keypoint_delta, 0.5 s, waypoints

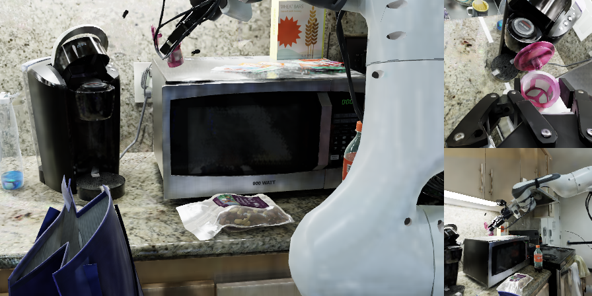R -108 167 1231, -61 70 37, 26 -26 93, 50. Camera 536, 0 31 95, 100 -1 0

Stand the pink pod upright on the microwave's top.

R545502559494470546484500470
